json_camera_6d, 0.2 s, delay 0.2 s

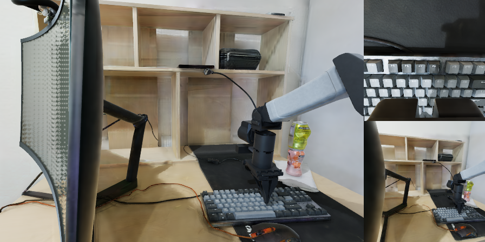R 253 233 523, 0 97 24, 99 -3 10, 0. Camera 369, 1 -99 -16
{"arm": {"position": [0.253, 0.233, 0.523], "rotation": [-0.104, -0.239, 0.965, 0.995, -0.029, 0.100], "gripper": 0.000}}

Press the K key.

{"arm": {"position": [0.248, 0.216, 0.530], "rotation": [-0.075, -0.302, 0.950, 0.997, -0.008, 0.076], "gripper": 0.000}}
